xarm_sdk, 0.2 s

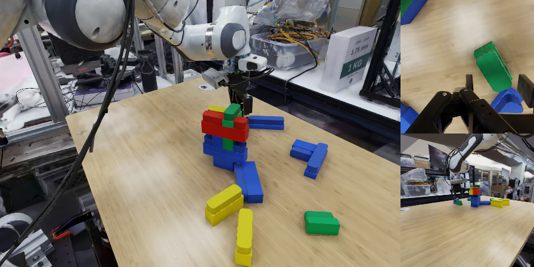R 737 143 66, 2 -12 -99, 30 95 -11, 57. Camera 233 -405 494, 43 71 -55, 83 -55 -6
arm.set_servo_cartesian([737.2, 143.2, 66.4, -173.7, 3.5, 162.8])
arm.set_gripper_position(553)

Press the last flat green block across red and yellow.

arm.set_servo_cartesian([734.4, 144.5, 62.8, -178.0, -0.2, 185.7])
arm.set_gripper_position(551)
